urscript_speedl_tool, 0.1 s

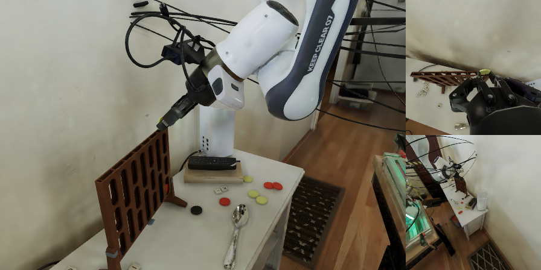R -88 244 588, -67 71 22, 31 0 95, 30. Camera 507, 0 42 91, 100 0 0

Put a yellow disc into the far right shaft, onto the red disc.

speedl(in_tool([-0.004, 0.001, 0.000, 0.00, 0.00, 0.00]), a=5)
rq_move(254)
